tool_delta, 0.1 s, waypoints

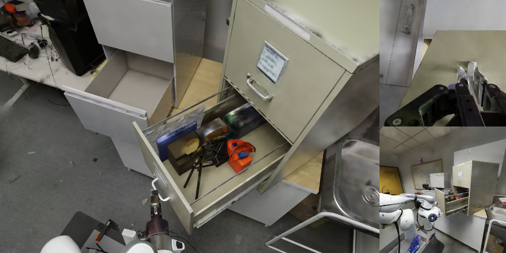R -116 882 297, -15 26 95, 0 -97 26, 15. Camera 1104, 1 83 56, 100 -1 0

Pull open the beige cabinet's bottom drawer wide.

R515501492500503494485
